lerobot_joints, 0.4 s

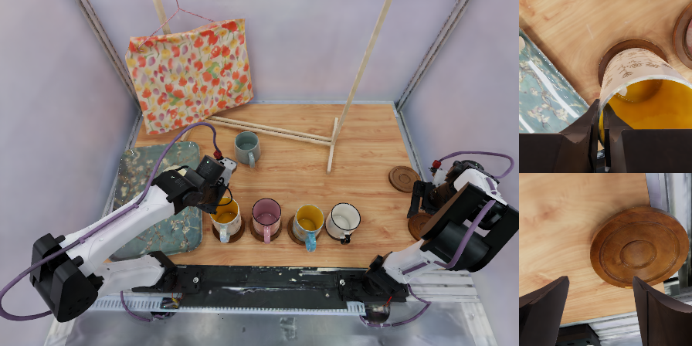R joints -42 92 57 -47 -4 -23, 197 -486 60, 16 -5 -99, -33 -94 -1, 64. L joints -39 67 51 -48 -8 -7, 202 166 131, 42 -17 -89, -48 -87 -6, 6. Camera -117 12 856, 51 2 -86, 2 -100 -2
{"right_j1.pos": -42.0, "right_j2.pos": 91.6, "right_j3.pos": 57.4, "right_j4.pos": -46.9, "right_j5.pos": -4.1, "right_j6.pos": -22.6, "right_grip.pos": 72, "left_j1.pos": -38.6, "left_j2.pos": 67.4, "left_j3.pos": 51.3, "left_j4.pos": -47.8, "left_j5.pos": -7.7, "left_j6.pos": -6.9, "left_grip.pos": 6}

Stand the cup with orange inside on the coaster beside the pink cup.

{"right_j1.pos": -45.2, "right_j2.pos": 88.4, "right_j3.pos": 47.2, "right_j4.pos": -33.6, "right_j5.pos": -7.2, "right_j6.pos": -24.8, "right_grip.pos": 72, "left_j1.pos": -38.7, "left_j2.pos": 67.4, "left_j3.pos": 47.9, "left_j4.pos": -44.6, "left_j5.pos": -7.5, "left_j6.pos": -7.0, "left_grip.pos": 0}
